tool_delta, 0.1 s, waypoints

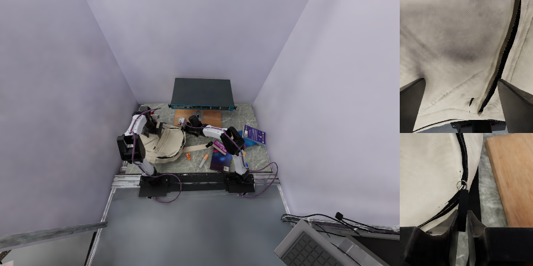R -102 893 560, -74 57 35, 29 -19 94, 9. L -327 853 481, 6 99 14, 100 -5 -8, 88. Camera 975, 2 86 51, 100 -3 0

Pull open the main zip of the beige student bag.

R500498502500500500491 L500500500501501500500
